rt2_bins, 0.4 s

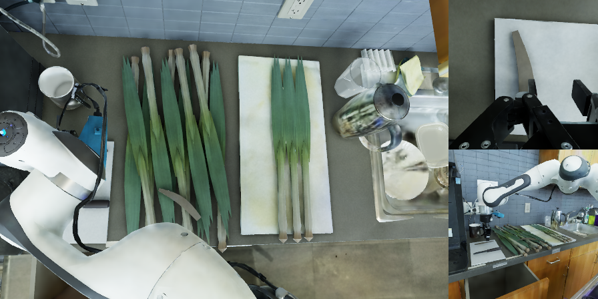R 630 372 184, 0 0 -100, -99 13 0, 44. Camera 489 141 998, 15 -16 -97, -16 -98 14

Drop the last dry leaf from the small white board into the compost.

0 138 126 127 128 128 130 125
